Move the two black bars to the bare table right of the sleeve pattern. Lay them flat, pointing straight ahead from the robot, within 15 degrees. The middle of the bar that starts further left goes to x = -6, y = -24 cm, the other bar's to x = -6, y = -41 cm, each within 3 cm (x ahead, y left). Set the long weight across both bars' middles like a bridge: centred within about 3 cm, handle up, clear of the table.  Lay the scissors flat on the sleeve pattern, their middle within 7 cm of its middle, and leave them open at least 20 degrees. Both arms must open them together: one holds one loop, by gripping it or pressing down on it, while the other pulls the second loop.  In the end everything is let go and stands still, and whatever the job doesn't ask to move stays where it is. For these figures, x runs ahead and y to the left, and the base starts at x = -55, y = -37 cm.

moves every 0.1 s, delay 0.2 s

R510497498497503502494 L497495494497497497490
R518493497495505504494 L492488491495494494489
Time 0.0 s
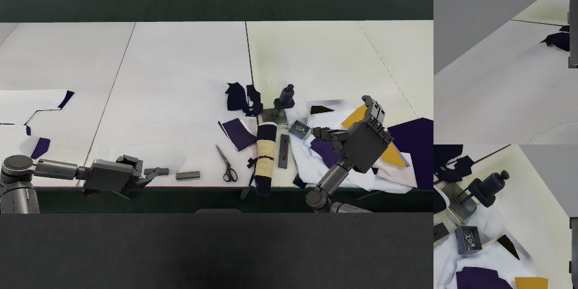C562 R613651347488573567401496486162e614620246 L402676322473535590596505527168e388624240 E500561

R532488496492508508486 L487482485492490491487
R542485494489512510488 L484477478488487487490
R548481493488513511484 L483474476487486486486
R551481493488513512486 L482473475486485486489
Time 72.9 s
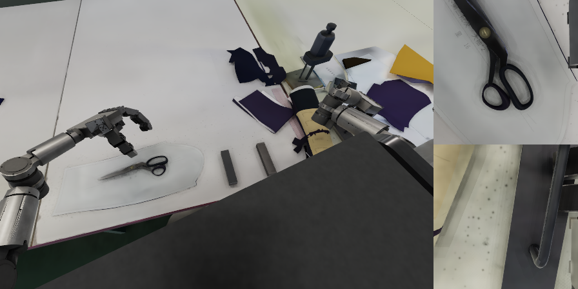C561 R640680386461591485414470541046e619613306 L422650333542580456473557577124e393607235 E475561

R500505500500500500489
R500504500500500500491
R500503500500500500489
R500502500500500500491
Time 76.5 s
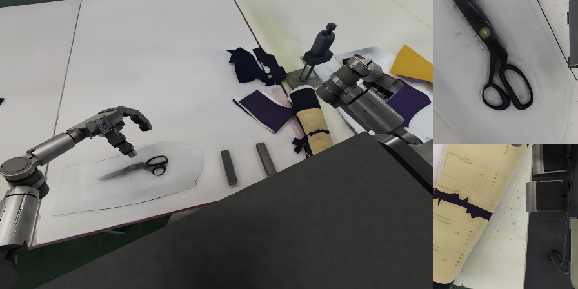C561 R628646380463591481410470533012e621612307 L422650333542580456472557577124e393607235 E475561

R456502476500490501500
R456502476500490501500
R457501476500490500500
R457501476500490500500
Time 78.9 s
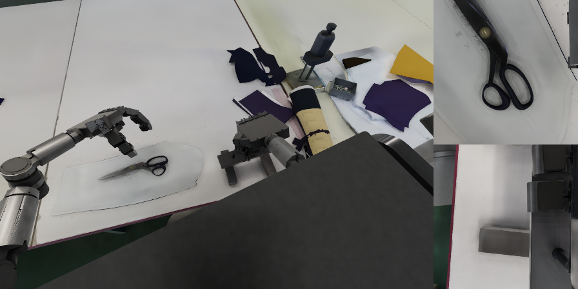C561 R530660324511591459451469418012e605620289 L422650333542580456472557577124e393607235 E475561

R501520500
R501512500
R500509500
R501509500
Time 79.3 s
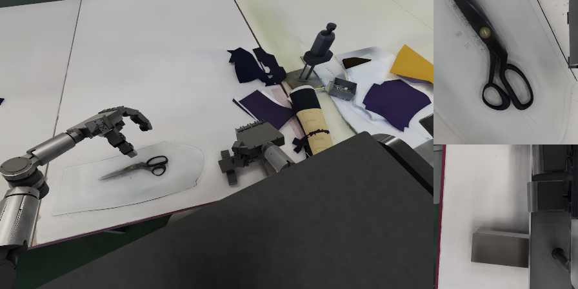C561 R530671324512591460451470418012e608620289 L422650333542580456472557577124e393607235 E475561

R500509500
R500509500
R501505500
hold
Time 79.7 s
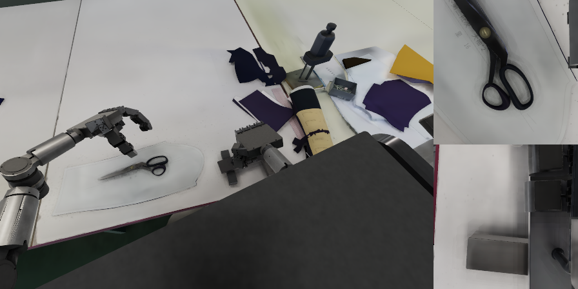C561 R530674325511591460451470418012e608620289 L422650333542580456472557577124e393607235 E475561

hold
hold
R500501501500500500511
R499501501500500500511
R500499502500500500513
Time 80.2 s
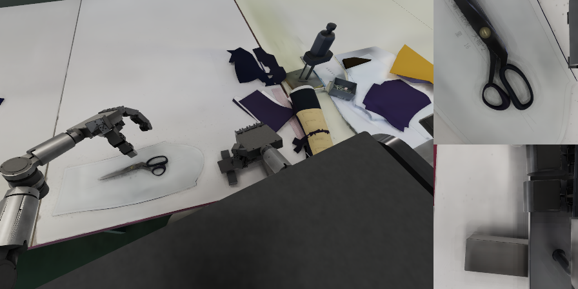C561 R530675325511591460451470418016e608620289 L422650333542580456472557577124e393607235 E475561

R500497502500500500509
R499495502500500500514
R499493501500500500511
R500486501500500501515
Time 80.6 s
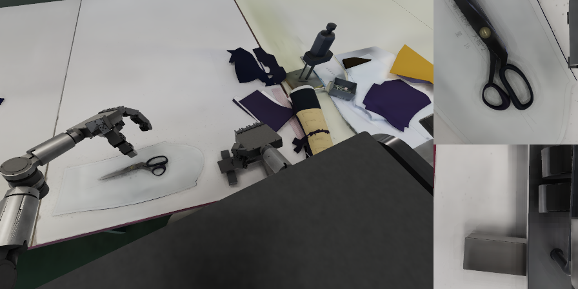C561 R530675325511591460451470418037e608620290 L422650333542580456472557577124e393607235 E475561

R500479500500500501512
R499469500
R498461500
R498467500
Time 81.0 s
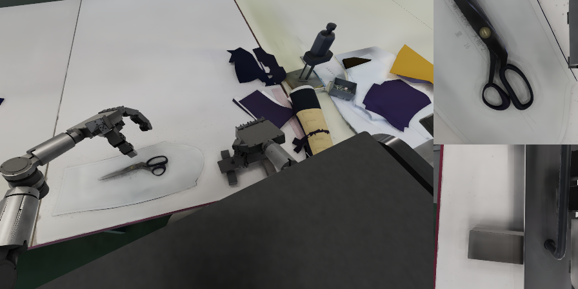C561 R530667326512591460451470418058e607620290 L422650333542580456472557577124e393607235 E475561

R498476500
R499488500
R499497500
hold
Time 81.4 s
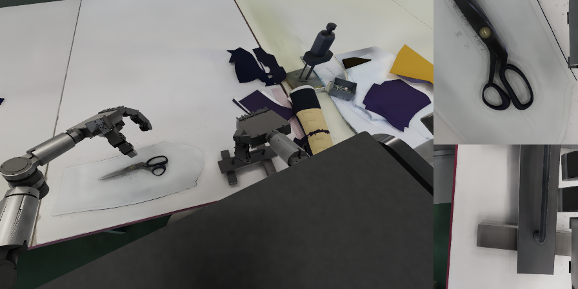C561 R530654326511591460452470418059e603621290 L422650333542580456472557577124e393607235 E475561

hold
R491500501500495500506 L504504491
R483500503500490500506 L508507482
R473499505501484501517 L514513468
R465499507502478501515 L518516457
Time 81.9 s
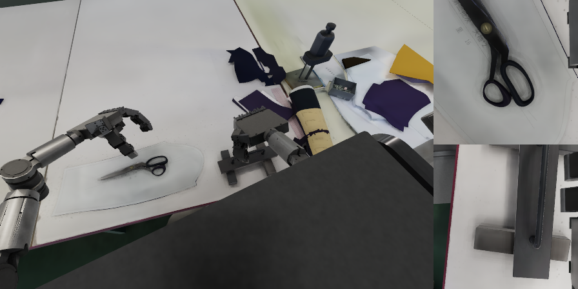C561 R527654326513591461456469415064e602620292 L424650330542579456473557577124e393609231 E475561

R460498509502476501521 L520520451
R458498509502475502516 L521521449500499501500
R458498509502475502522 L521520451
R458498510502475501517 L520519453
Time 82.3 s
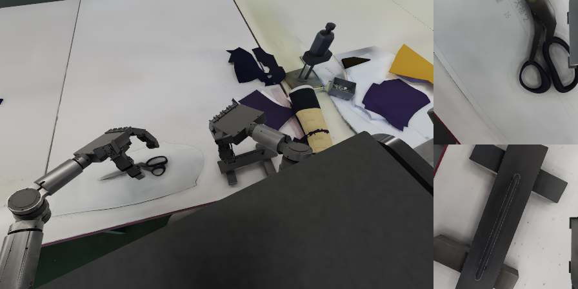C561 R510654328523592468489470405094e600617303 L432657312542580457472557578124e395619213 E475561

R457498510502475501522 L515514465
R458497510502475501517 L510509476e513504476
R460498509502476502519 L505504488e509502488
R463500508502478502514 L501501497
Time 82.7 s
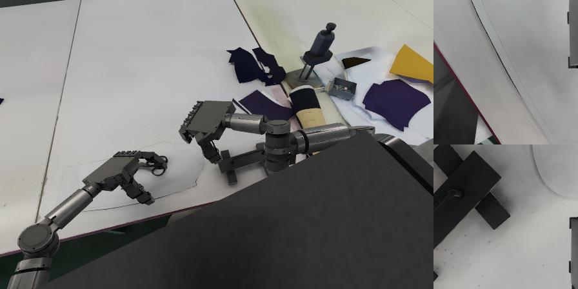C561 R492653331531593482527473408129e594610317 L439664295542580456472557577124e399623196 E475561

R470503504501486500509
R475503502501493500505
R470510494501497500500
R464515490
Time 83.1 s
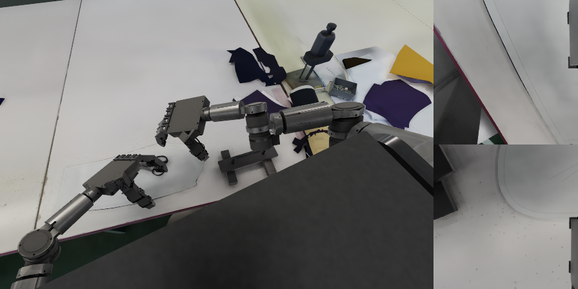C561 R477654333533594492552475418150e584601326 L440664293542580456472557577124e401624193 E475561

R470514489
R478510490
R489505495
R498501499
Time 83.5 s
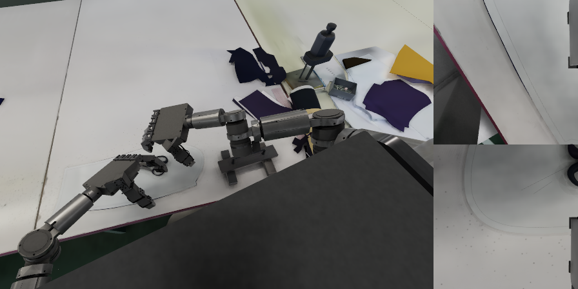C561 R464659330533594494553476419151e572601321 L440664293542580456472557577124e401624193 E475561

hold
hold
R503511501
R506522502
R509532502
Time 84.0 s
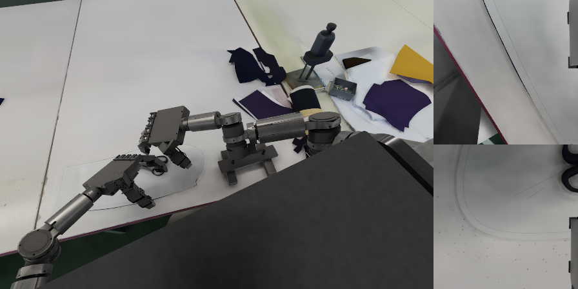C561 R462661329533594494553476419151e569602318 L440664293542580456472557577124e401624193 E475561

R510537501
R508528500 L498509506
R504516499 L496517512
R501510500 L498515509
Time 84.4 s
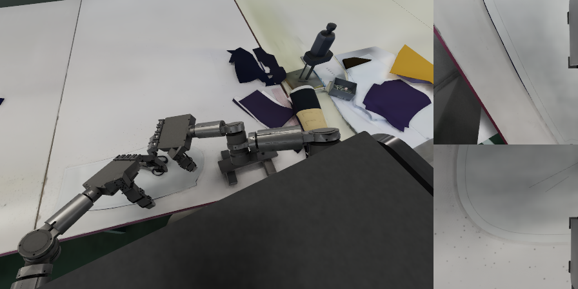C561 R466674330534594494553476419151e570608311 L440665294542580456472557577124e401624194 E475561

R500509499 L499511504
R500508499 L500510501
R500507499 L500510500
R500504500 L501505500
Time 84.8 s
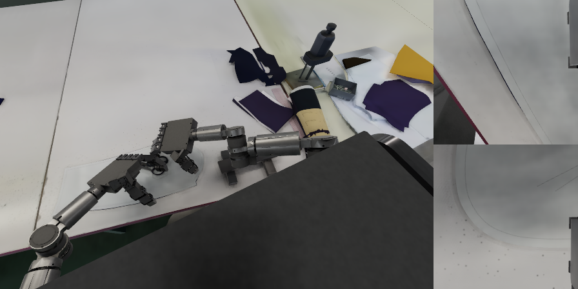C561 R466678330533594493553476419151e569610307 L438671296542580456471557577124e402623197 E475561

hold
hold
hold
L498501492
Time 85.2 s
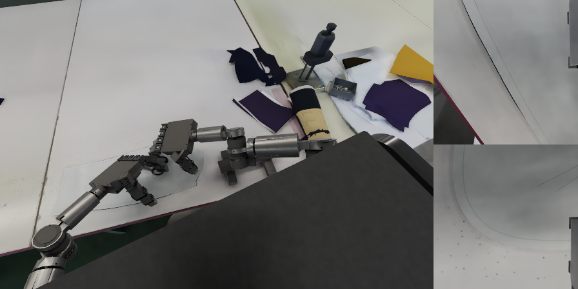C561 R466680330533594493553476419151e568610305 L438673297542580456472557577124e403624197 E475561

L496501484
L494501482
L493500482
L491500482
L490501482
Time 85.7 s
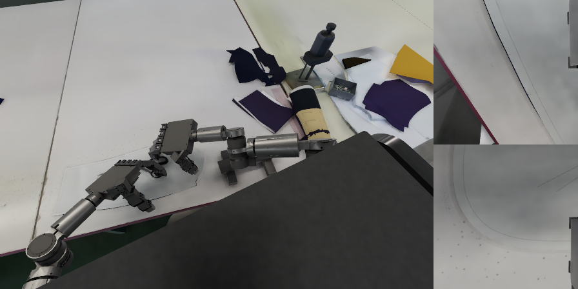C561 R466680330533594493553475419151e568610305 L437673291542580457472557577124e402624192 E475561

L489501483
L488501484
L488501486
L487501487
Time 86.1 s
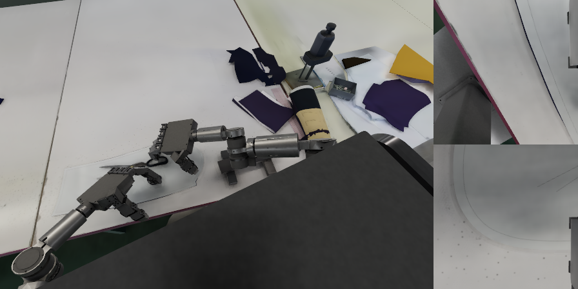C561 R466680330533594493553475419151e568610305 L432673283542580457472557577124e399623185 E475561

L493501492
L499501498
hold
hold
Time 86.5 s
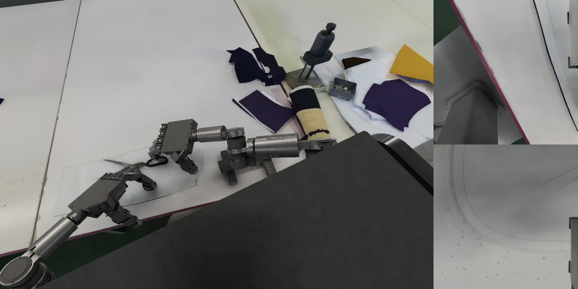C561 R466680330533594493553475419151e568610306 L428673279542580457471557577124e397623181 E475561

R500493499 L503496502
R500485500 L505492505
R504482503 L503488503
R508481505 L500484500
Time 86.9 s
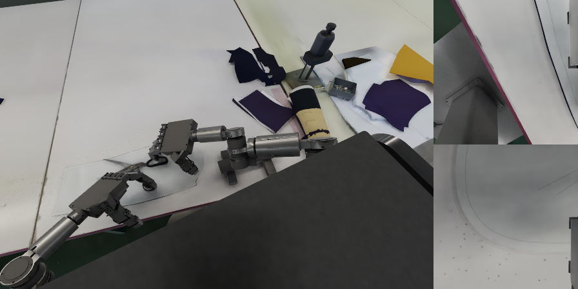C561 R466678330533594493553475419151e570609308 L429672280543579456472557577124e397622181 E475561

R519473511 L491480496
R528465516 L483478493
R531463518 L474472488
R532461518 L468465484
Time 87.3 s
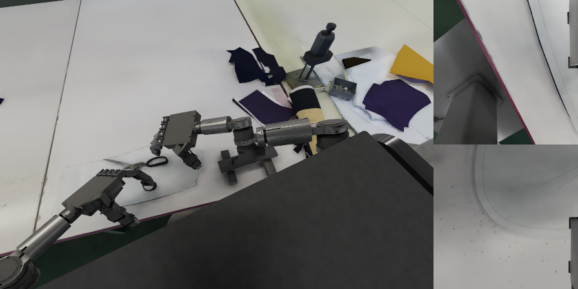C561 R472667332533594493553475419151e578605319 L428664279543579457472557577124e391621180 E475561

R525470515 L467466485
R517479511 L469468485e475488490
R508490505 L477476489e485492493
R501497502 L484484493
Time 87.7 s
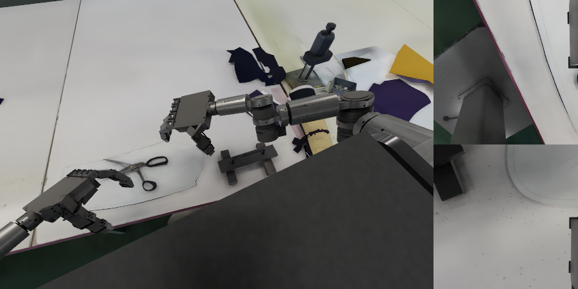C561 R484653339533594493553475419151e591596331 L415649273543579457472557577124e379616175 E475561

R500500500 L492492496
L497499499
hold
hold
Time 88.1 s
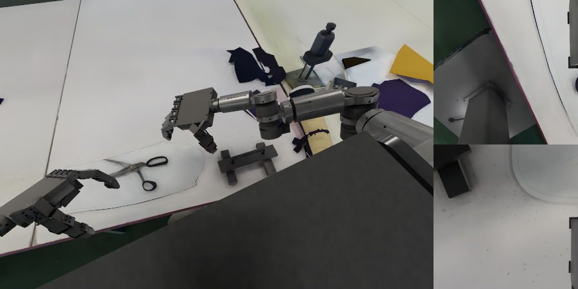C561 R485651339533594493553476419151e592594333 L409643271542580457471557577124e374614173 E475561

hold
hold
hold
hold
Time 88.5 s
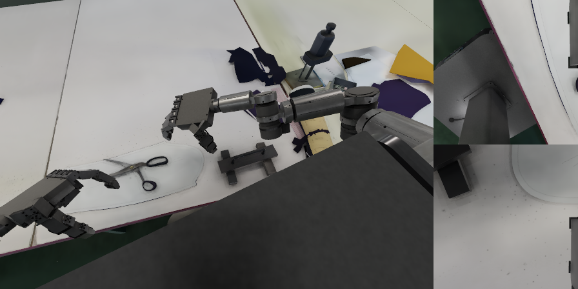C561 R485651339533594493553476419151e592594333 L409643271542580457471557577124e374614173 E475561

hold
hold
hold
hold
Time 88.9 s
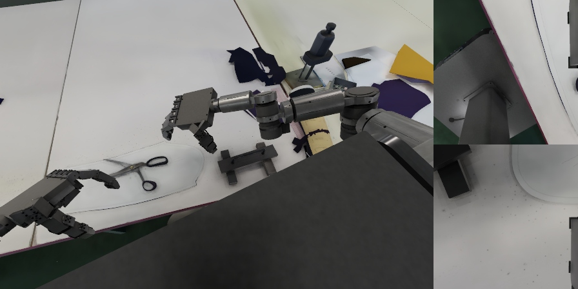C561 R485651339533594493553476419151e592594333 L409643271542580457471557577124e374614173 E475561

hold
hold
hold
hold
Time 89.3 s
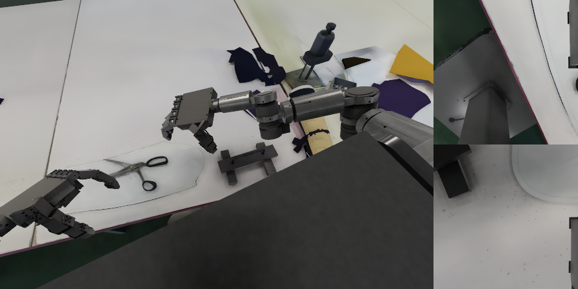C561 R485651339533594493553476419151e592594333 L409643271542580457471557577124e374614173 E475561

done
